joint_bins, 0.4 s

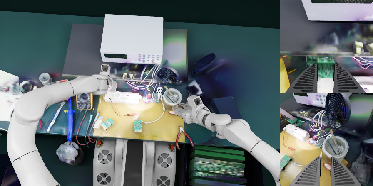R joints 19 -88 -128 -124 87 -28 -3, 517 -208 117, 50 43 -75, 52 -84 -14, 29. L joints -17 34 130 -88 -147 16 40, 649 158 70, 43 0 -90, 0 -100 0, 46. Camera 58 -17 1316, 40 0 -92, 5 -100 2

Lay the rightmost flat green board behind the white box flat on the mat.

135 135 129 115 188 105 67 64 120 158 133 64 143 89 153 73
